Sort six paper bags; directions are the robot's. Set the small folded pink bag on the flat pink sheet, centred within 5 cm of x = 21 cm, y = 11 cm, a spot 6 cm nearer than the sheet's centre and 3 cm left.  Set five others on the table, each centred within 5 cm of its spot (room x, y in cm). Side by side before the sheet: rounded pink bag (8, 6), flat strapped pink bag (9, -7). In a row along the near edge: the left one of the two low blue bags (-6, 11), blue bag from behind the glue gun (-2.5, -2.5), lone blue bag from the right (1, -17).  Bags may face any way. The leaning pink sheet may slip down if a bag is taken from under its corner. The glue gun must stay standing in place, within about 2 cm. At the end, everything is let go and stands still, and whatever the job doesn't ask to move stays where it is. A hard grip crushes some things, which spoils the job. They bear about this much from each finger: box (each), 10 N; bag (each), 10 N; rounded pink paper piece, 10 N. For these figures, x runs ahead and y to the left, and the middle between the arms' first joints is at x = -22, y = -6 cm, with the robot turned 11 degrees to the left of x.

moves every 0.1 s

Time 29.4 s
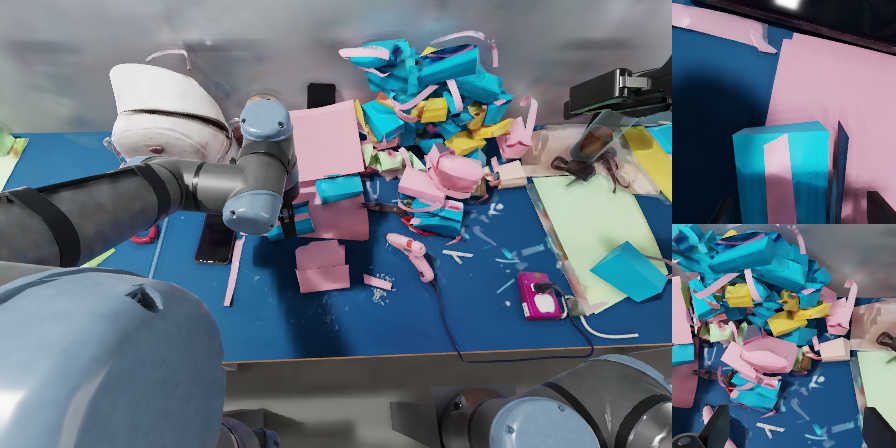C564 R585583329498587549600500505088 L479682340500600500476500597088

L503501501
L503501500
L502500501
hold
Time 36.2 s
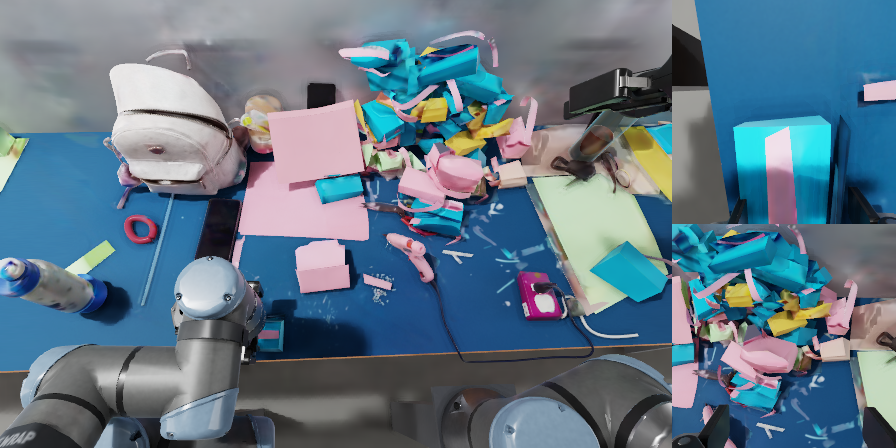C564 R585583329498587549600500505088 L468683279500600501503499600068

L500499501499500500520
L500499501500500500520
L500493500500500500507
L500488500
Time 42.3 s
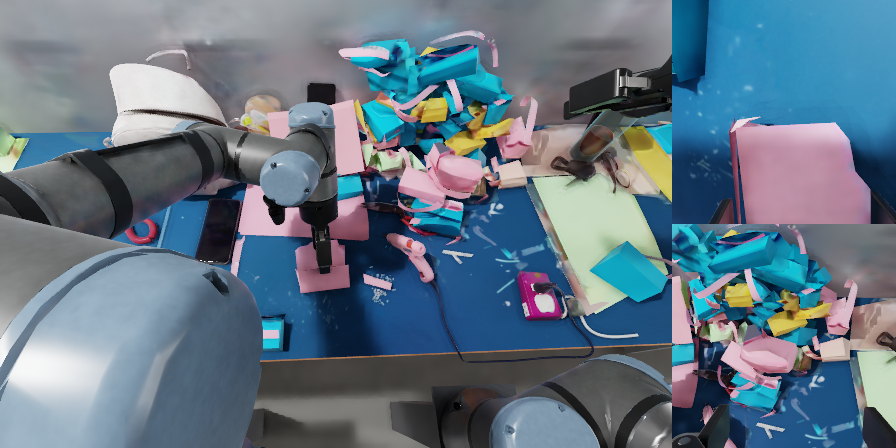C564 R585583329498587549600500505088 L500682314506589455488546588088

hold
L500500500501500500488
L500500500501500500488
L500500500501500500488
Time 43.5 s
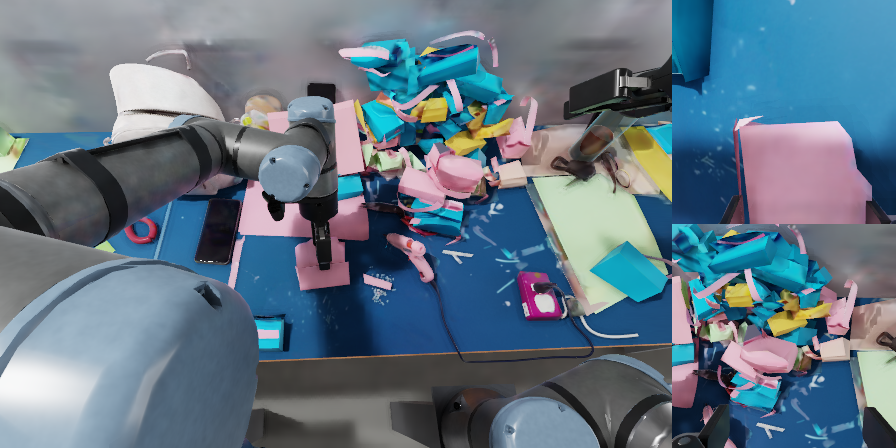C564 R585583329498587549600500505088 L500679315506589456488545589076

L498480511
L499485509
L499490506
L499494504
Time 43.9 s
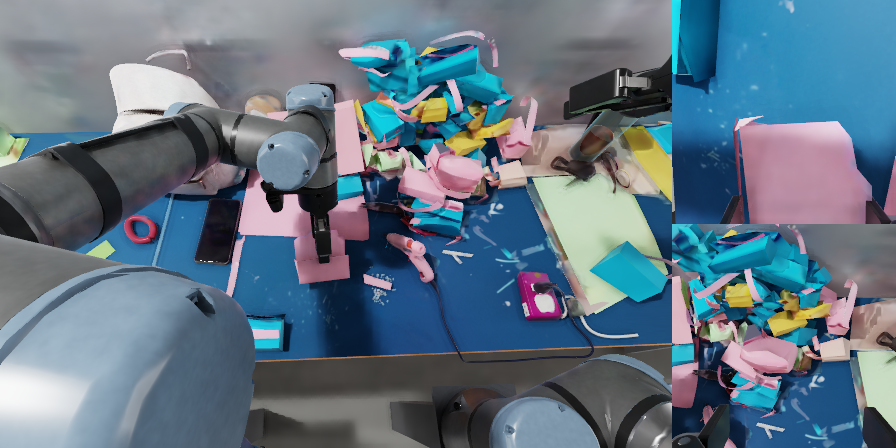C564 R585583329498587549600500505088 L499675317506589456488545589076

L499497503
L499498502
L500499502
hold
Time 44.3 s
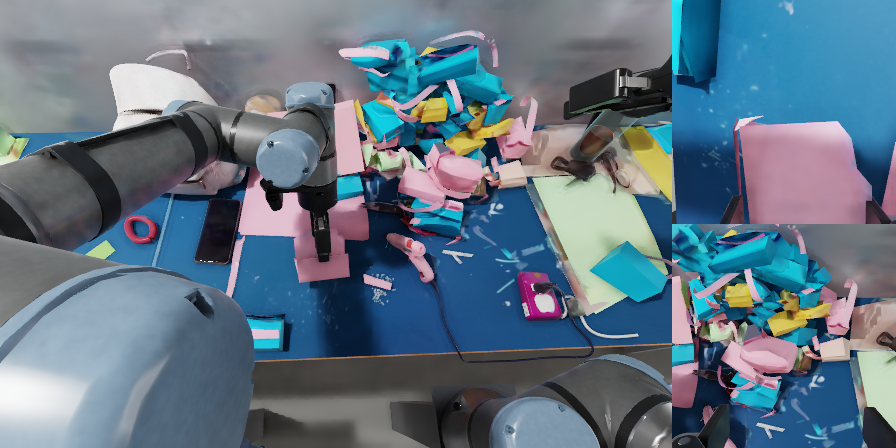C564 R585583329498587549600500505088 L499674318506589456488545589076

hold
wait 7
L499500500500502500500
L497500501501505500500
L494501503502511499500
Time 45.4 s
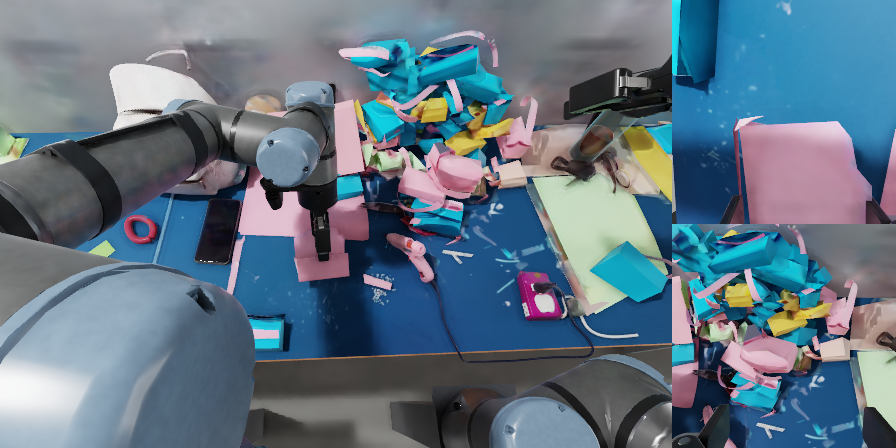C564 R585583329498587549600500505088 L499674318506589456490545589076

L491502505504517499500
L488502508505524498500
L485502511506531498500
L482502514506537498500
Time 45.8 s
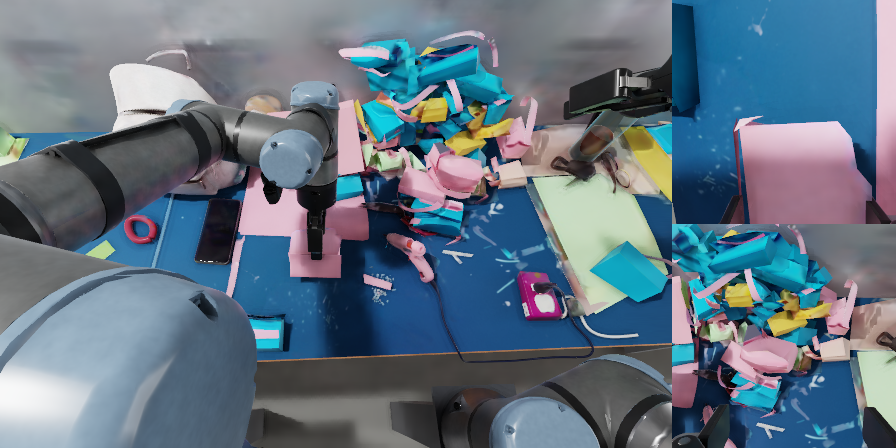C564 R585583329498587549600500505088 L496675320499591458507542591076

L480501517506542498500
L478500519506546499500
L477499521505549499500
L477497523504552500500
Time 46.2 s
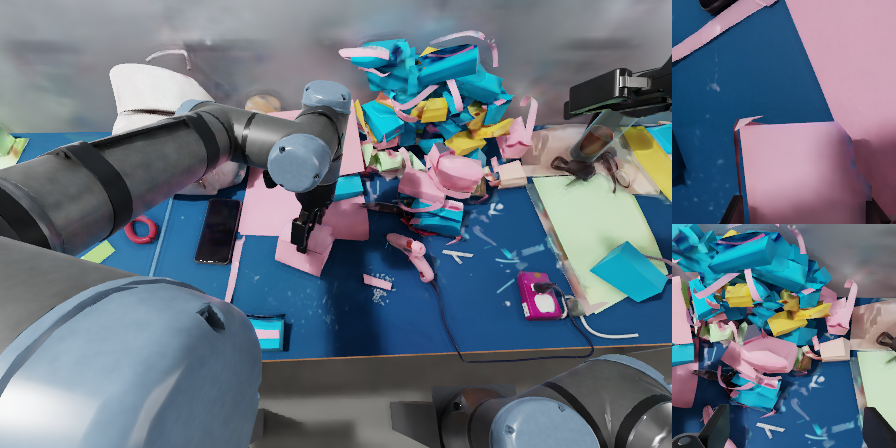C564 R585583329498587549600500505088 L491675324486593466540537584076

L477495525502553501500
L478493526501553502500
L479491526499552504500
L480490526498550505500
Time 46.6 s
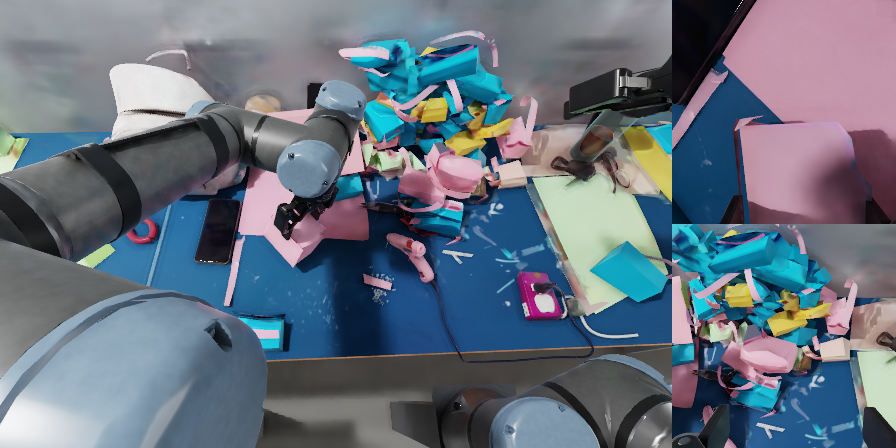C564 R585583329498587549600500505088 L486674330472593476572537559076

L482488525497547506500
L484488524497544506500
L487488522497539506500
L489489519497533506500
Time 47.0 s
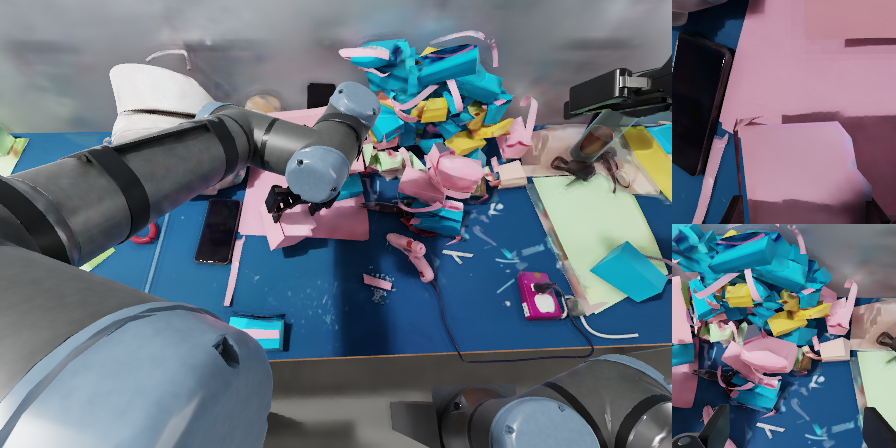C564 R585583329498587549600500505088 L482671335461591487587541528076

L491490515497526505500
L494492511497519504500
L496495507498512503500
L498497504499507502500
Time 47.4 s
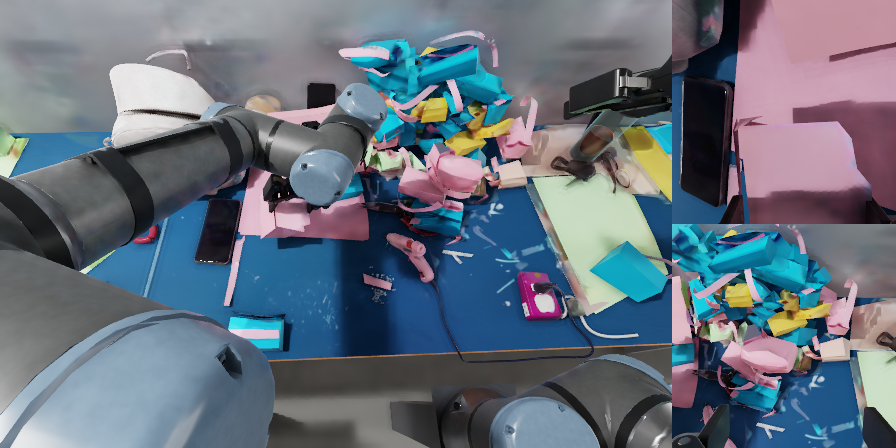C564 R585583329498587549600500505088 L480669338456589492589545511076

L499498503500504501500
L500499501
hold
hold
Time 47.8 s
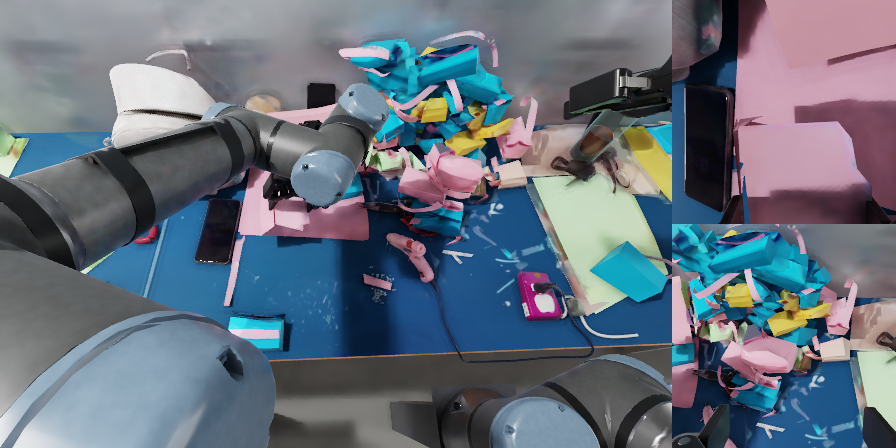C564 R585583329498587549600500505088 L480669339455589493589546509076

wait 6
L499508503500503500500
L495525508500512499500
L492540511499520500500
L490545511499523500500
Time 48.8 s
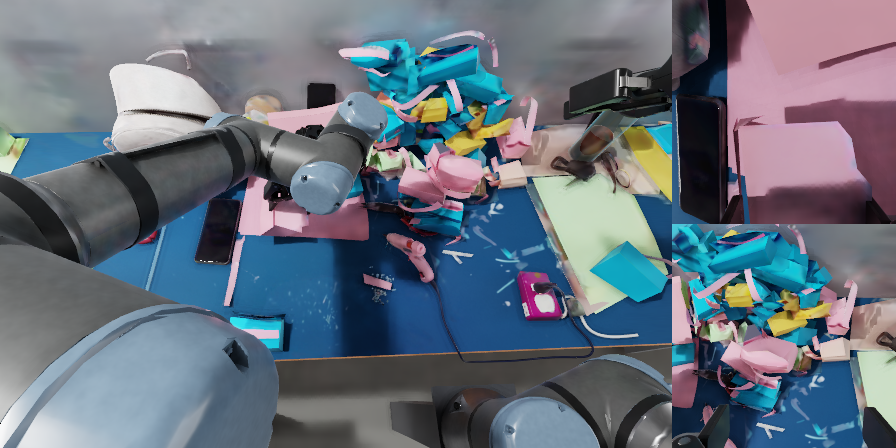C564 R585583329498587549600500505088 L479673340455589497589545502076

L491536508499518501500
L494524505499512501500
L496514502500507501500
L497507501500503500500
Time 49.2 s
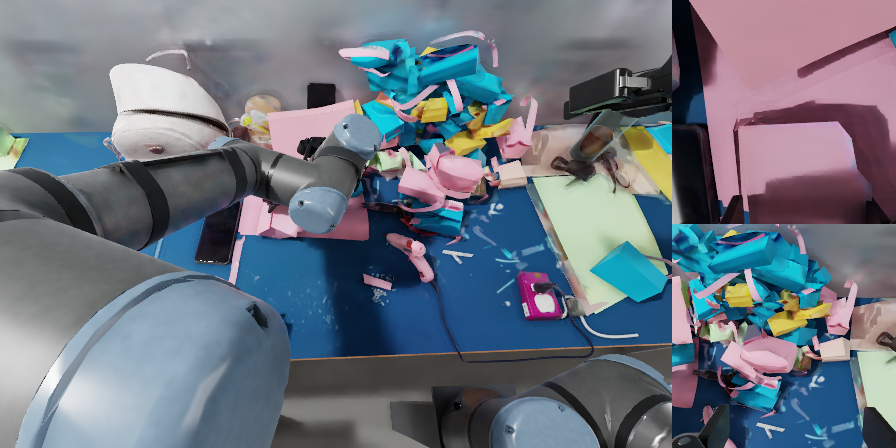C564 R585583329498587549600500505088 L478680341455589502589545491076

L498504501
L499503500
L499502500
hold
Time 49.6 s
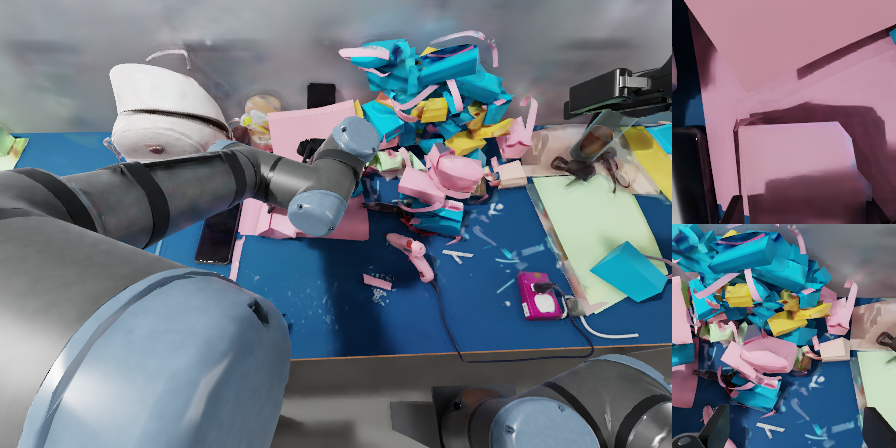C564 R585583329498587549600500505088 L477681342455589503589545490076

hold
hold
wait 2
L500499500500500500512
L500499500500500500512
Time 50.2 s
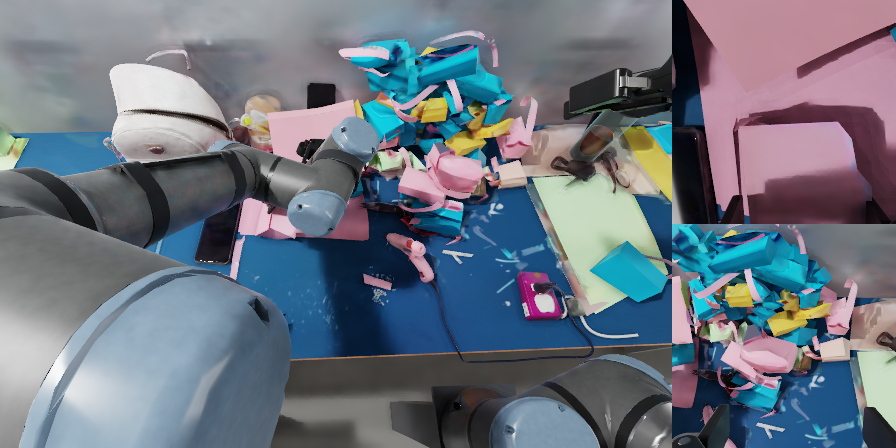C564 R585583329498587549600500505088 L477681341455589502589545490076

L500499501500500500512
L500499501500500500512
L502493501
L505487501
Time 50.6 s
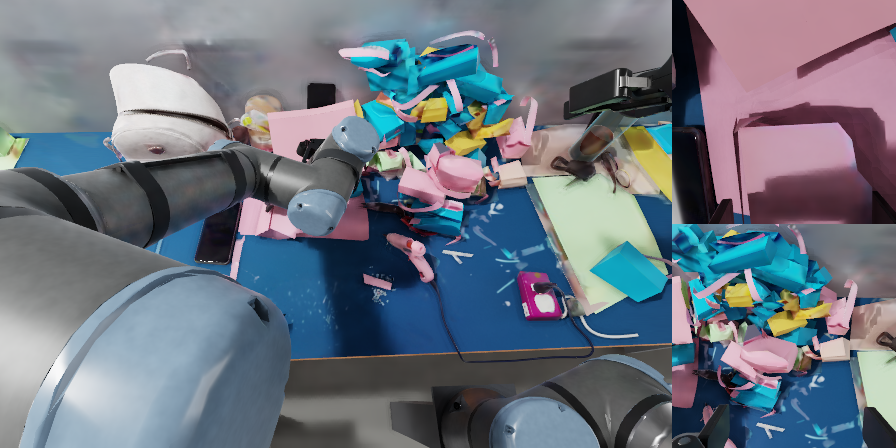C564 R585583329498587549600500505088 L477681341455589502589545490088

L507482500
L509479500
L509477499
L509478499
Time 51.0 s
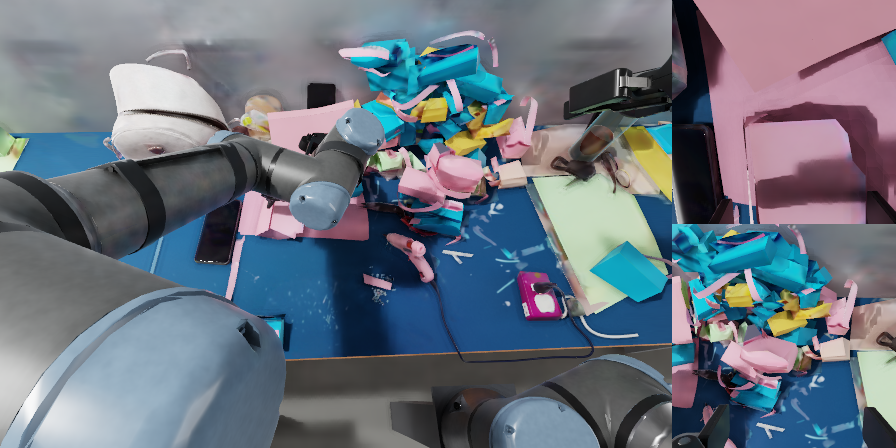C564 R585583329498587549600500505088 L479676341455589502589545490088

L507484499
L505489500
L503494500
L502497500
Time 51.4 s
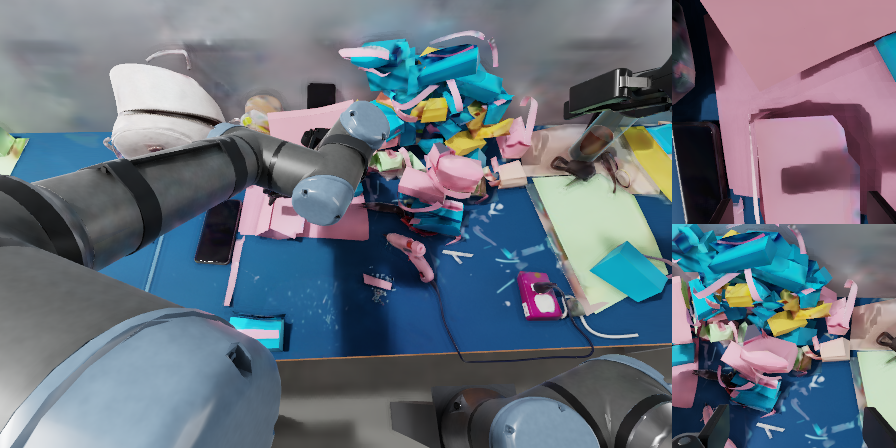C564 R585583329498587549600500505088 L480673341455589502589545490088

L501498500
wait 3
L496495500500500499500
L483483501500498496500
L463466502500494491500
L439446499500491485500
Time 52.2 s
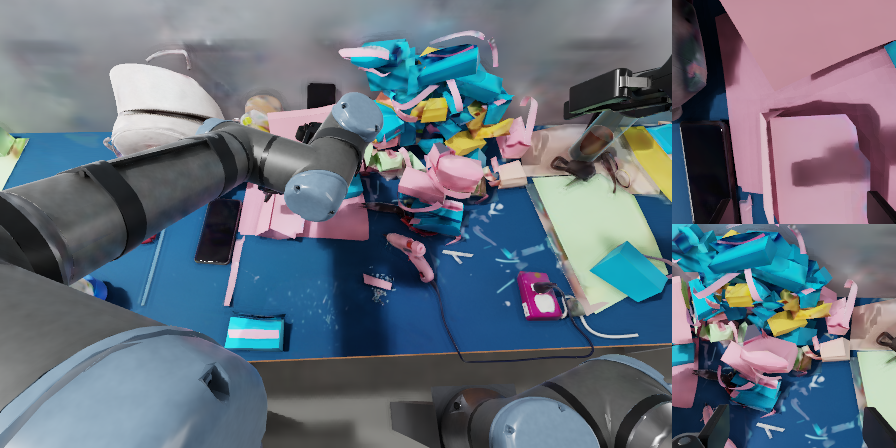C564 R585583329498587549600500505088 L477669342458591502590542492088

L419428494502488480500
L405413485506486476500
L424430485506489481500
L422426476509489480500
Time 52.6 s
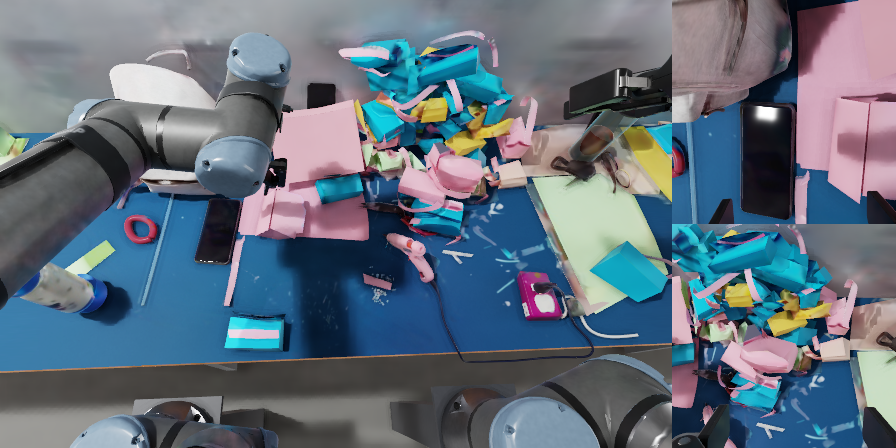C564 R585583329498587549600500505088 L457650340474597501597526503088

L424425467512489481500
L424422459516489481500
L430423453519490483500
L441431453520491486500
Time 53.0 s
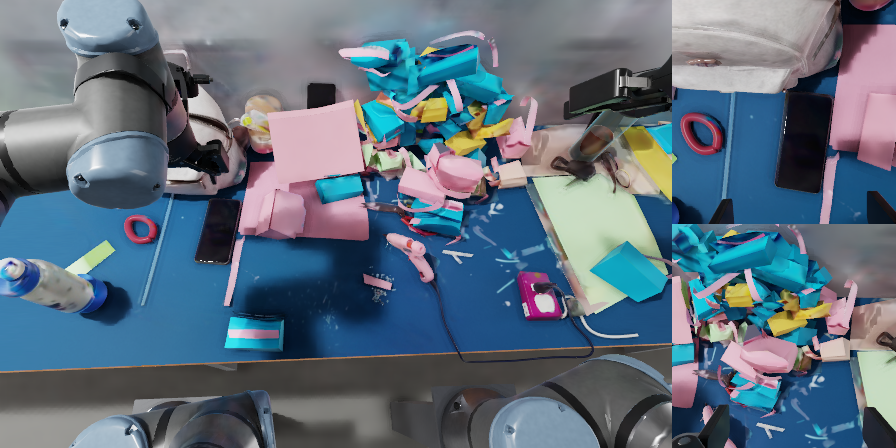C564 R585583329498587549600500505088 L441634333487599509599511512088

L455444458518493490500
L469460468514495494500
L481475479509497496500
L489487487505498498500
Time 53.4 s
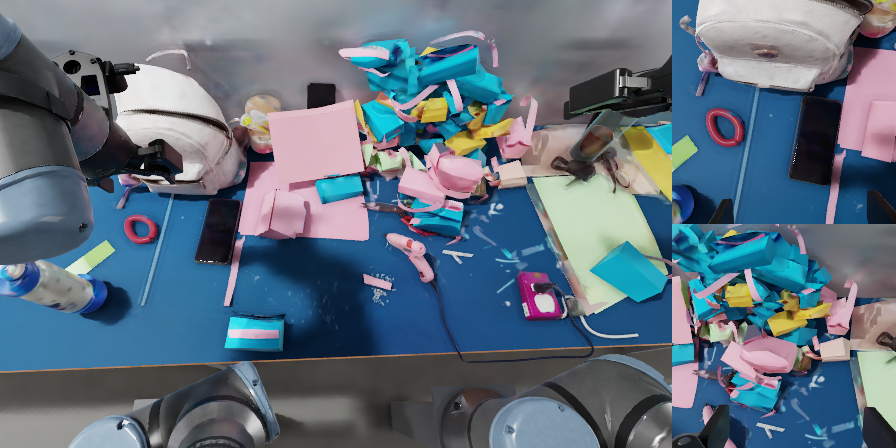C564 R585583329498587549600500505088 L430620323494597524598501519088

L494494493503499499500
L497498496
L498500498
hold
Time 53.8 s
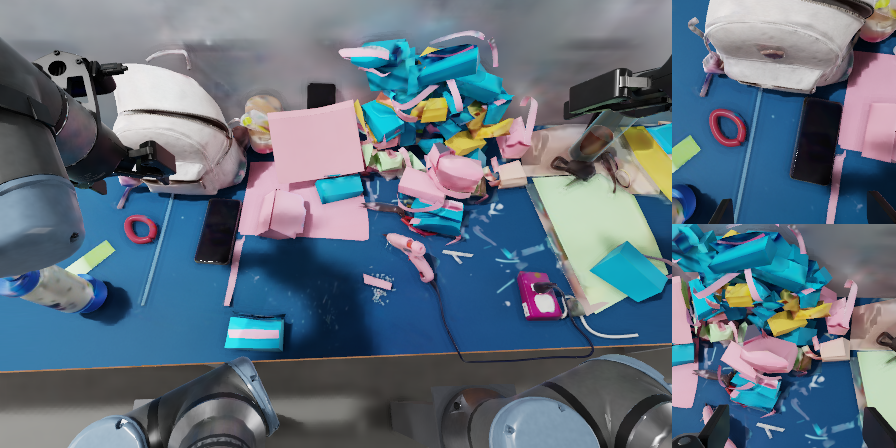C564 R585583329498587549600500505088 L429619322495597526598500519088

hold
hold
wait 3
R501501501
R505505504499499498500
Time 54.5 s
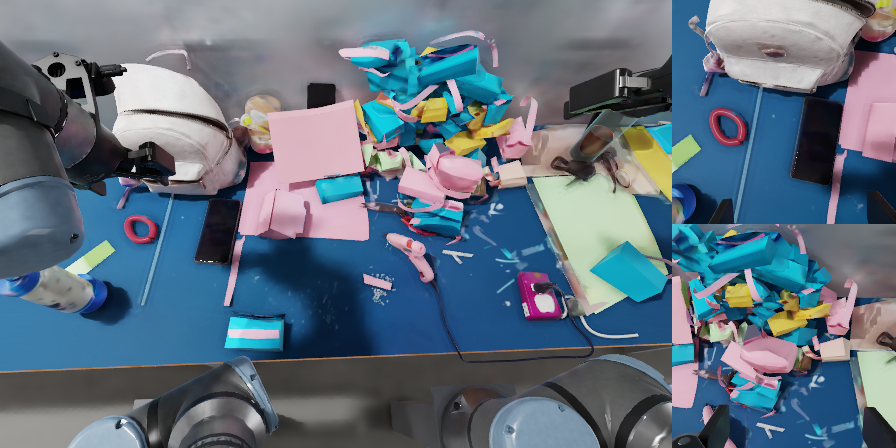C564 R585583329498587549600499505088 L429619322495597526598500520088

R510512508498498496500
R518520513496496494500
R527529517494494491500
R536538521491492489500
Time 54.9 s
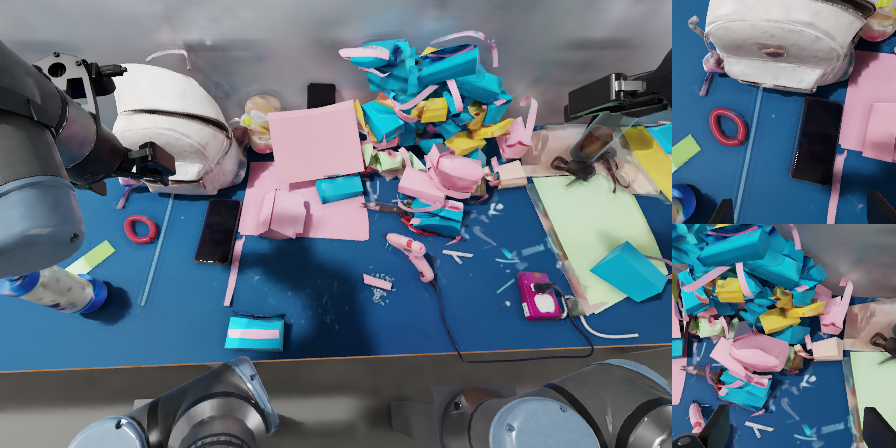C564 R589587332501588547600495508088 L429619322495597525598500519088

R546547523489490488500
R556556523487489487500
R566565521486487487500
R575572517484486488500
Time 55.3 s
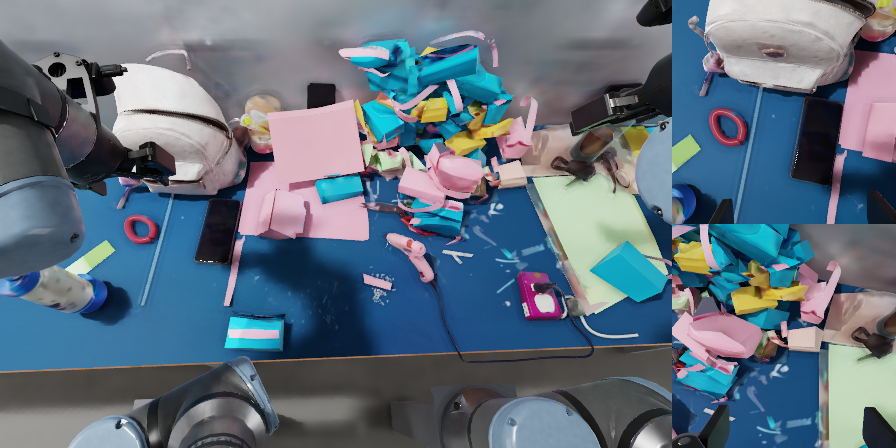C564 R601600338507592538597485518088 L429619322495597525598500519088

R583579511483485489500
R589584503482484491500
R594588493481483493500
R573569491485487496500
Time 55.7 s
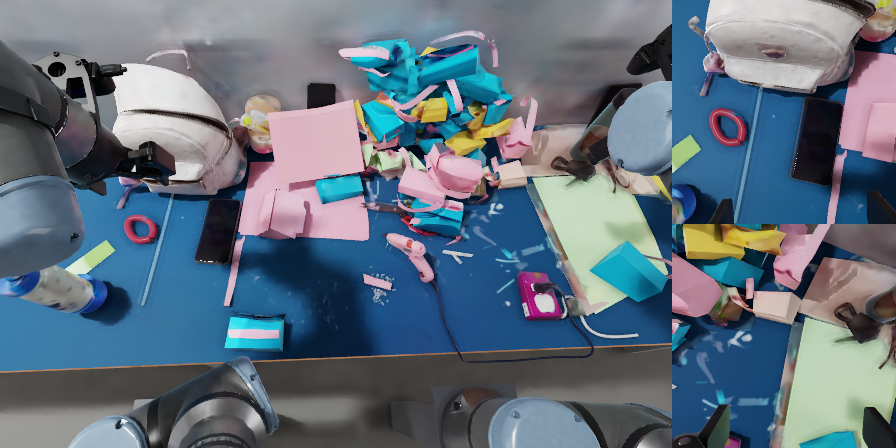C564 R622619340511596526593481532088 L429619322495597526598500519088

R574571483486486498500
R574573476486486499500
R579579467486485501500
R580584458485484502500
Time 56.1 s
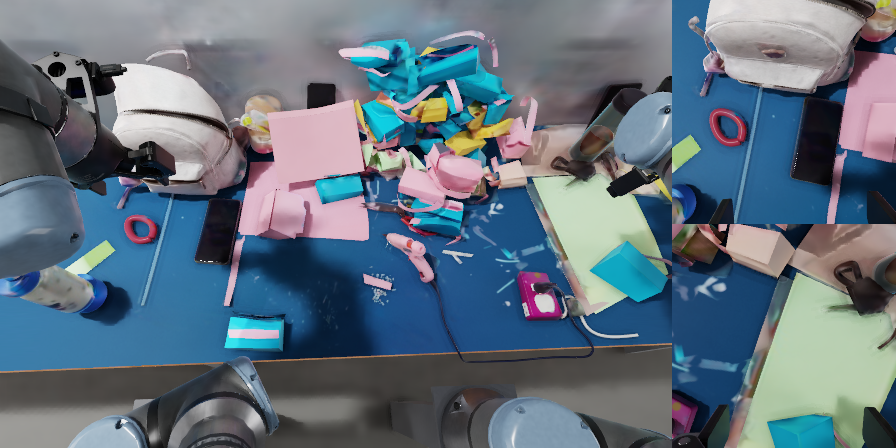C564 R640636335510598515588484545088 L429619322495597526598500519088

R578584451486484504500
R571581447488485505500
R563575446489486506500
R553568448491488506500
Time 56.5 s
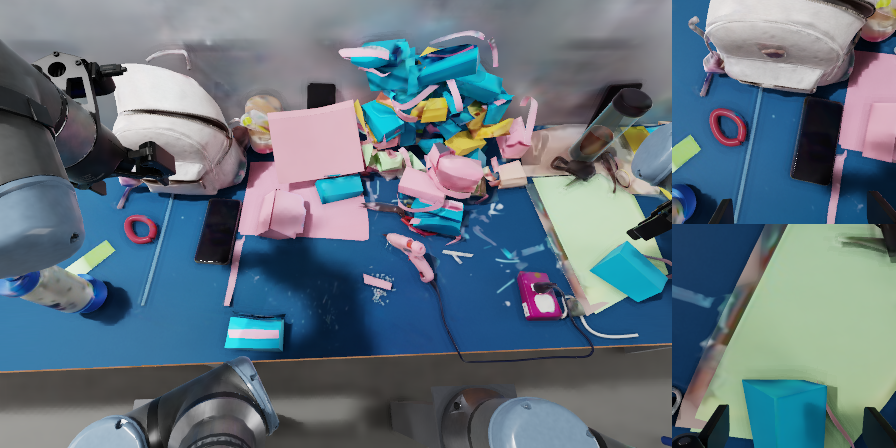C564 R657656324505600505582493557088 L429619322495597526598500519088

R543558452493490506500
R533547460495492505500
R523534470497494504500
R514522480498496503500
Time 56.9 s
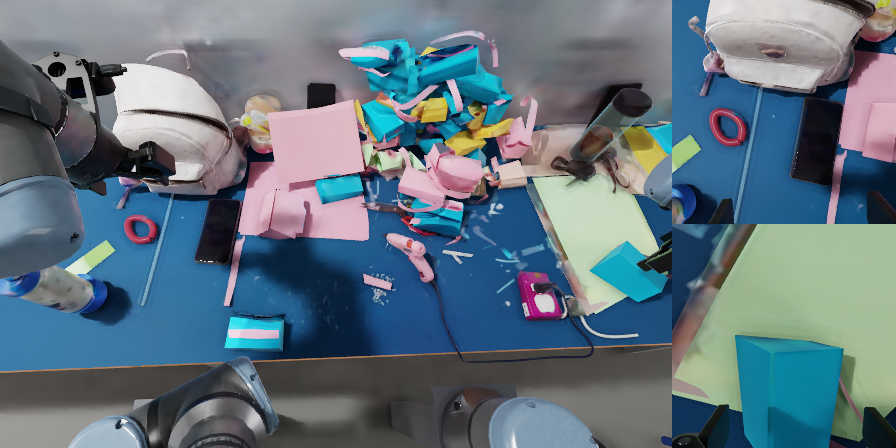C564 R666667314501600501577499563088 L429619322495597526598500519088

R508513488499498502500
R504507493
R502504496
R501502498
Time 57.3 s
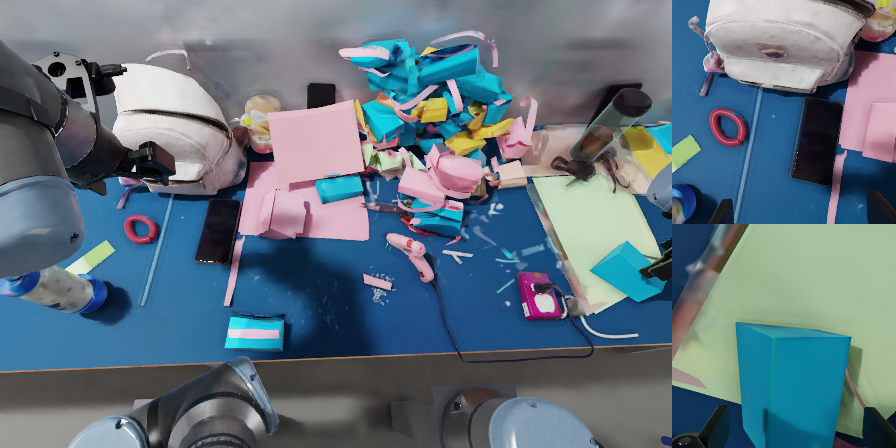C564 R668670312500600500577500564088 L429619322495597526598500519088

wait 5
R500514501
R501541500
R500554499
R500548499
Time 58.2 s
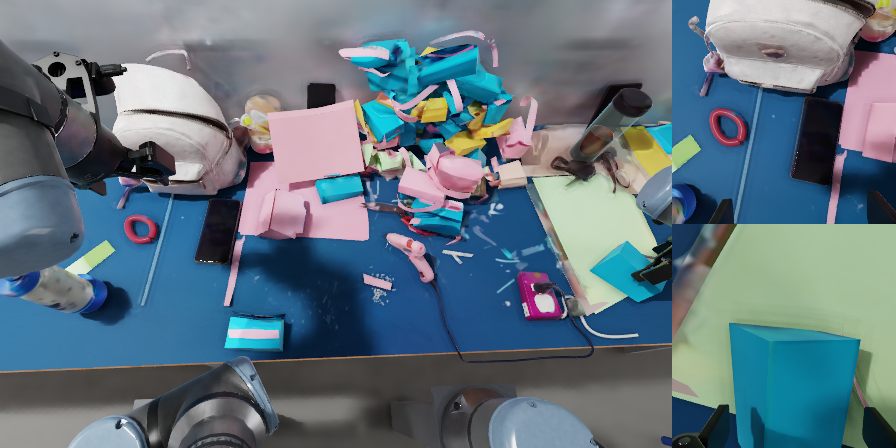C564 R668675312499600500577500564088 L429619322495597526598500519088

R500534499
R500519499
R500509499
R500504500
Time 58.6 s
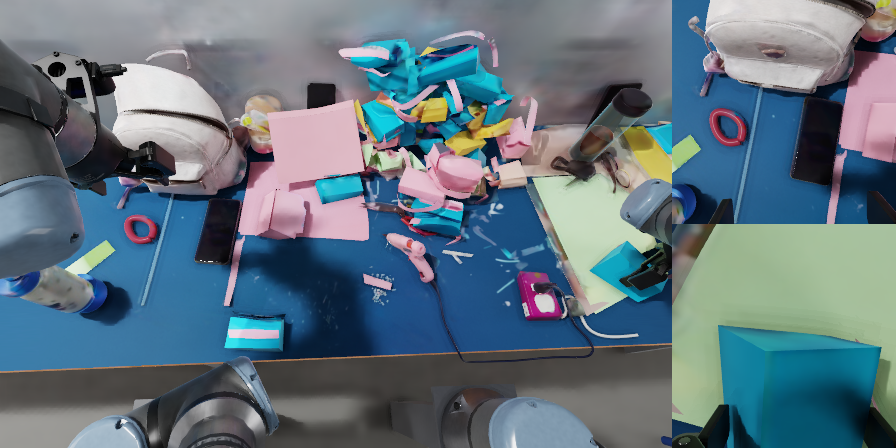C564 R668683311499600500577500564088 L429619322495597526598500519088

hold
hold
hold
hold
hold
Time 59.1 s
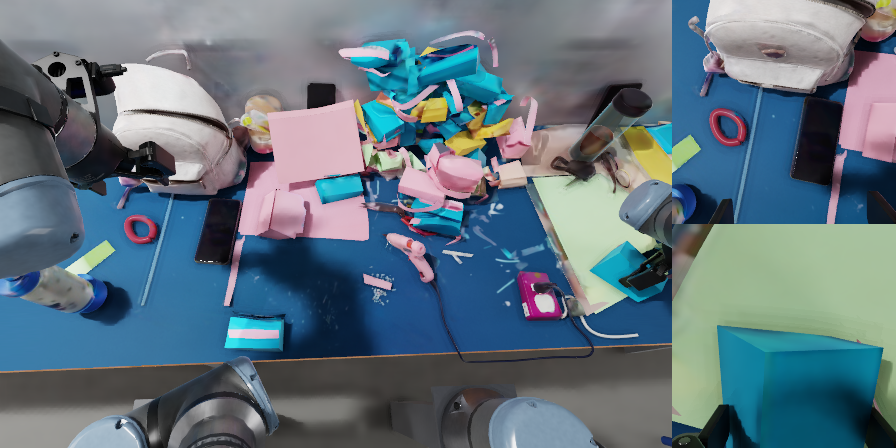C564 R668684311499600500577500564088 L429619322495597526598500519088

R500500500500500499480
R500500500500500499480
R500500500500500499480
hold
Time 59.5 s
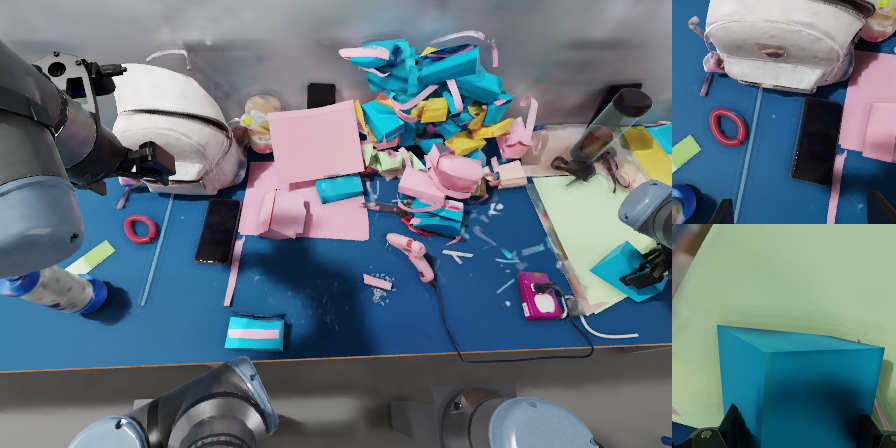C564 R668684311500600500577500564073 L429619322495597526598500519088

R500499500501500500495
hold
R500493500
R500487500
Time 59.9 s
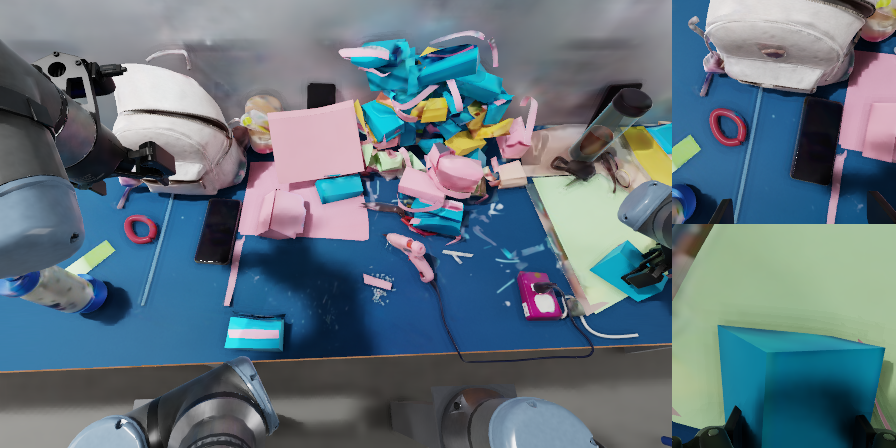C564 R668683311500600501577500564067 L429619322495597526598500519088

R500482499
R501478500
R501476500
R501476500
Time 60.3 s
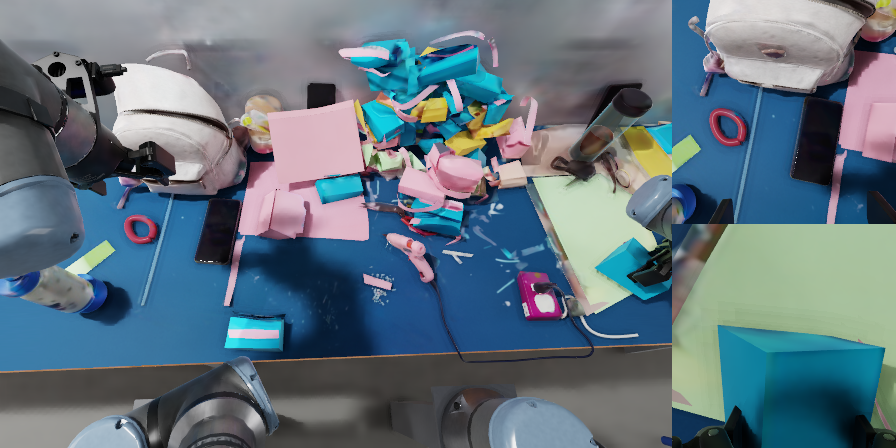C564 R668679311500600501577500564067 L429619322495597526598500519088

R501482500
R501488500
R501493501
R501496501
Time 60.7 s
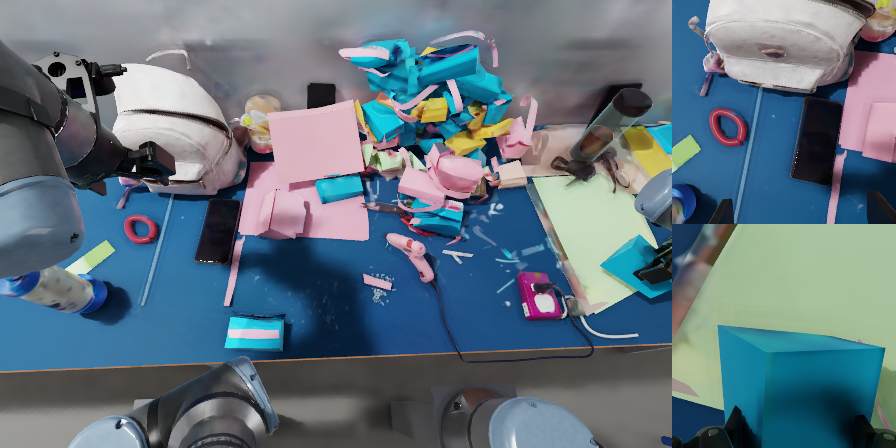C564 R668675311500600501577500564067 L429619322495597526598500519088

R500498501
hold
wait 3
R497500501
R488497506500498500500
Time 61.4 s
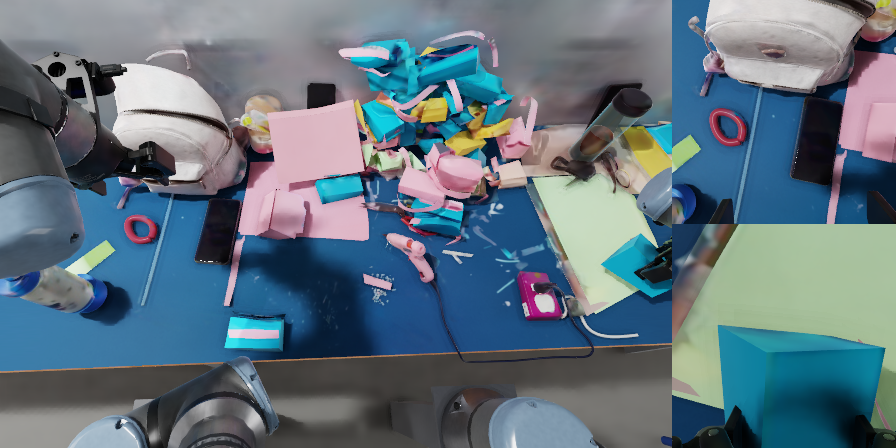C564 R668675311500600501577500564067 L429619322495597526598500519088

R474492514500496500500
R455486522499493500500
R435481528499490500500
R416476532499488500500
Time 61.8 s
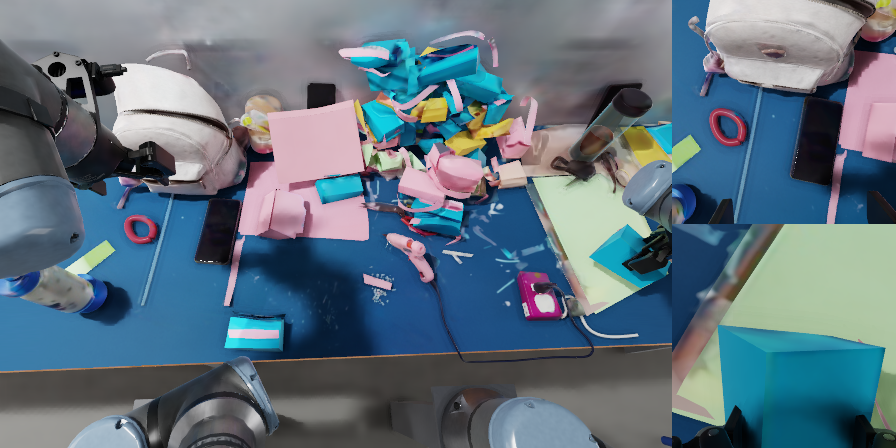C564 R659672316500600501573500568067 L429619322495597526598500519088

R399472531499486500500
R384470527500483500500
R373469519500482500500
R400477511500485500500
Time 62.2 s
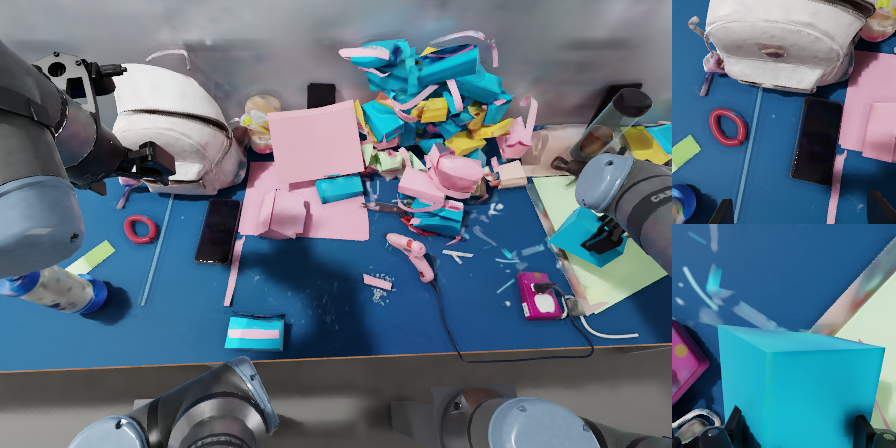C564 R633664324500600501564500577067 L429619322495597526598500519088

R396478502499484500500
R392480492499483500500
R382480481499481500500
R377482469499479500500
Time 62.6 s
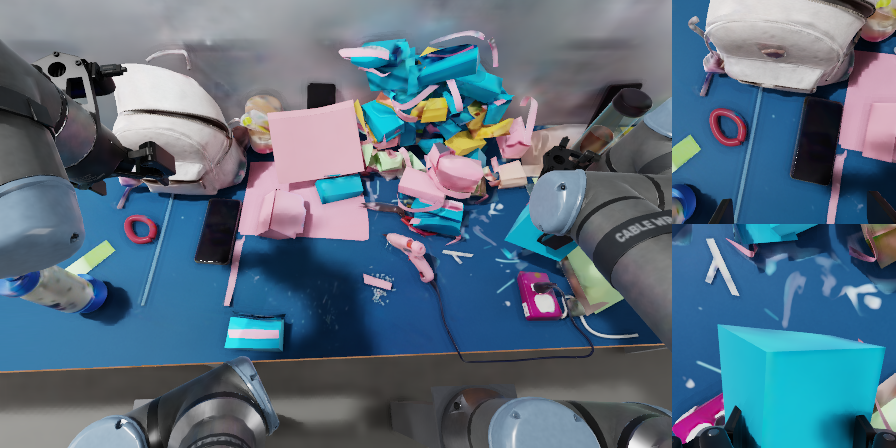C564 R606659323500600500553500585067 L429619322495597526598500519088

R380485458500477500500
R389490448500477500500
R400495441500477500500
R413500437500477500500
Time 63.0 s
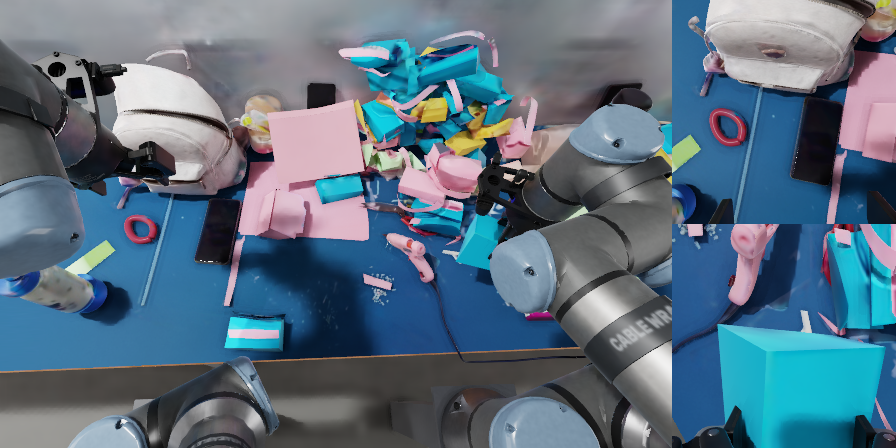C564 R578655312499600500536500593067 L429619322495597526598500519088

R426504435499478499500
R439507437499479499500
R451510441499480499500
R462511447500482499500
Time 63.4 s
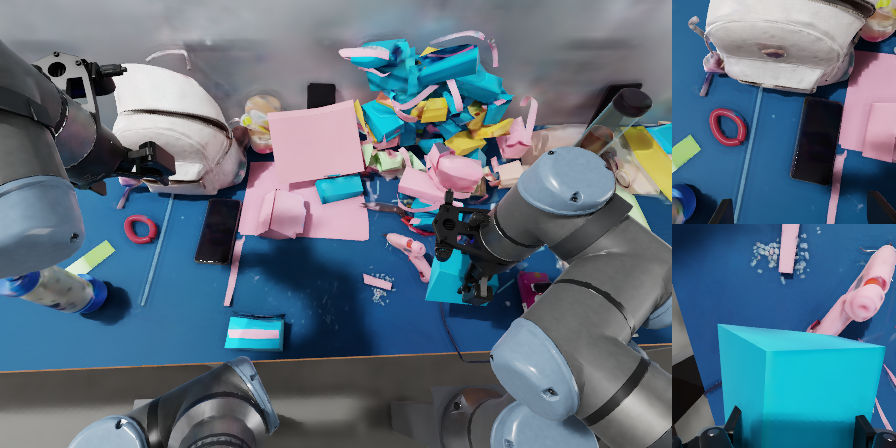C564 R562656297500600500519500598067 L429619322495597526598500519088

R471512453500484500500
R479512461500487500500
R485511469500489500500
R490509478500492500500
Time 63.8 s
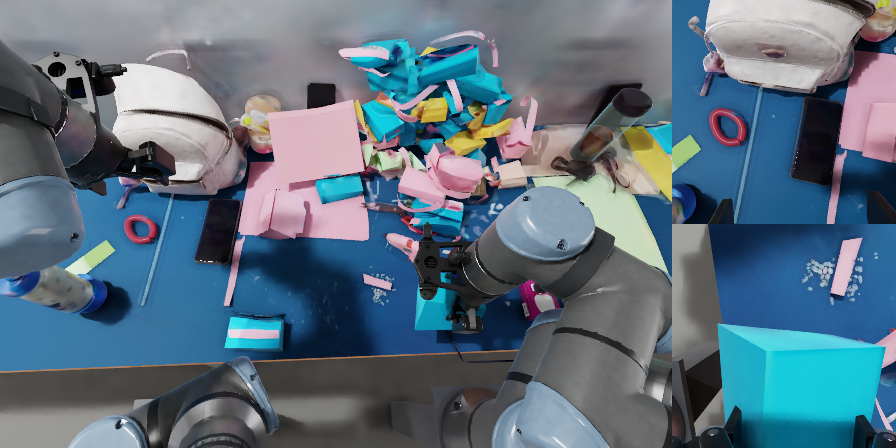C564 R556659287500600500507500600067 L429619322495597526598500519088

R495506486500495499500
R497504492500497499500
R499503496
R500502498
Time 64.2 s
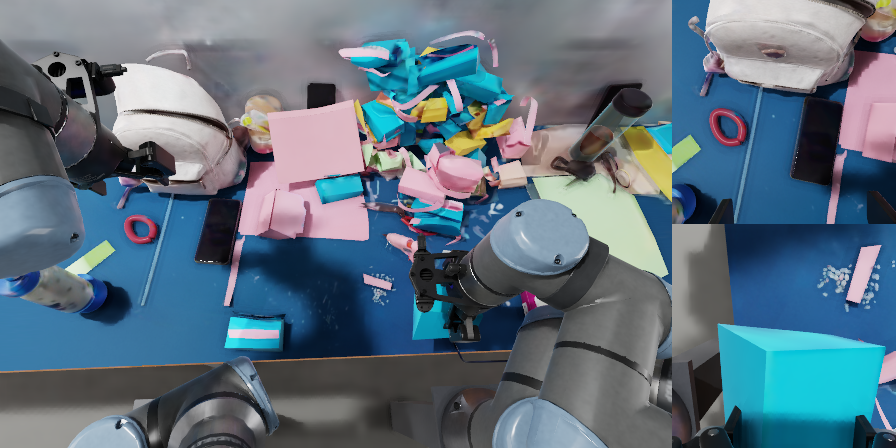C564 R555659285500600500504500600067 L429619322495597526598500519088

R501502499
R501502499
hold
hold
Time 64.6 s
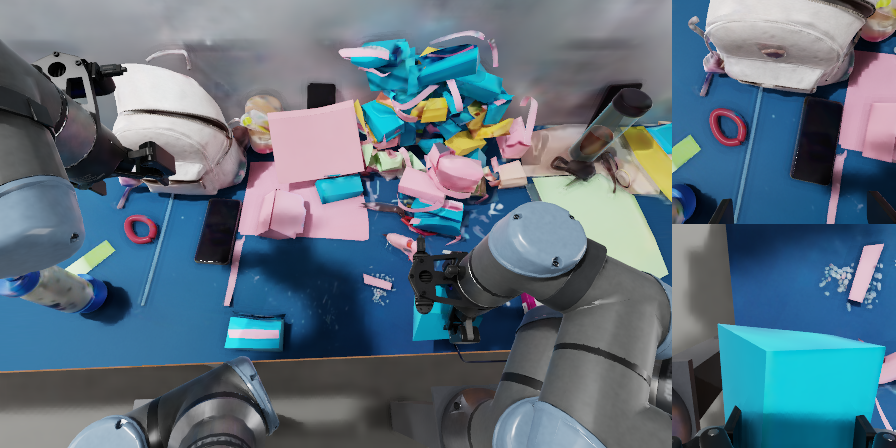C564 R555660284500600500504500600067 L429619322495597526598500519088

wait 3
R497503501
R489512502500499501500
R478525502500497501500
R468540500500495501500
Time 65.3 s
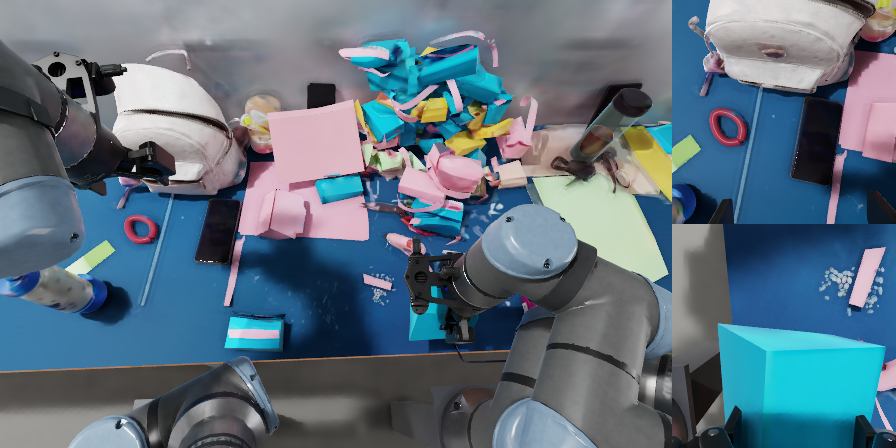C564 R553663285500600500503500600067 L429619322495597526598500519088

R462552496499493500500
R461559492499492500500
R464559488499492500500
R471554486500493500500
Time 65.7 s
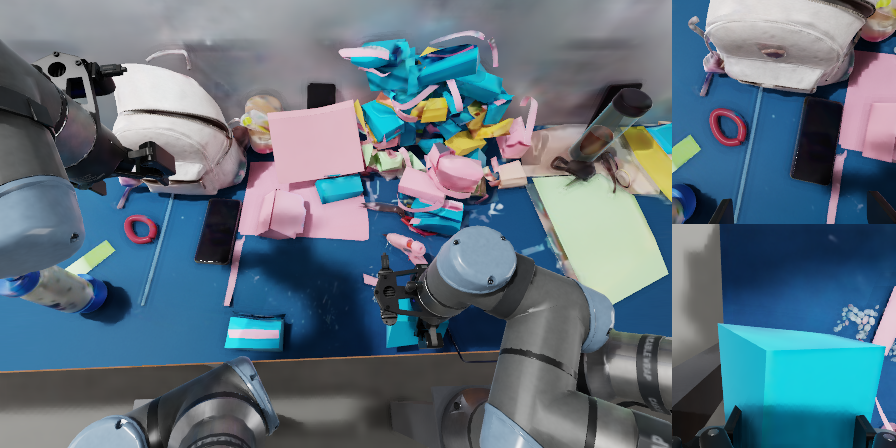C564 R544676284500600500497500600067 L429619322495597526598500519088

R479542488500494500500
R487528491500496500500
R493516494
R497508497
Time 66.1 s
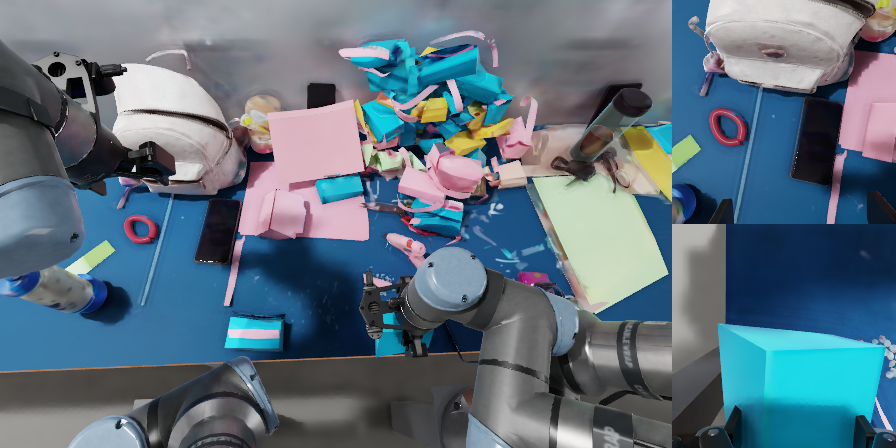C564 R540684281500600500493500600067 L429619322495597526598500519088

R498504498
R499502499
hold
hold
